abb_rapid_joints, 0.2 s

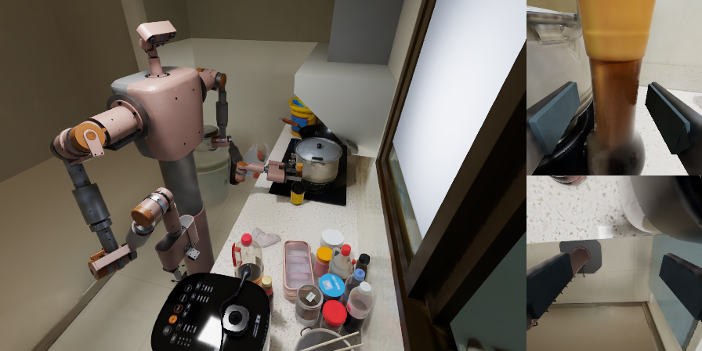R joints 115 -75 -80 -118 18 143 -2, 306 -408 194, 2 2 -100, 1 -100 -2, 78. L joints -83 -85 144 -95 84 70 -90, 518 260 172, 95 28 -16, 28 -96 0, 57. Camera 718 -812 907, -28 78 -56, 94 34 0
T_ROB_R: MoveAbsJ [114.9,-74.5,-79.9,-117.9,18.1,143.1,-1.8], vmax, fine, tool0;
T_ROB_R: g_MoveTo 78.0;
T_ROB_L: MoveAbsJ [-82.7,-85.3,143.6,-95.3,84.1,69.8,-89.6], vmax, fine, tool0;
T_ROB_L: g_MoveTo 57.4;

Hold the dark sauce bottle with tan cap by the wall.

T_ROB_L: MoveAbsJ [-82.7,-85.5,143.6,-95.2,84.2,69.7,-89.5], vmax, fine, tool0;
T_ROB_L: g_MoveTo 15.3;
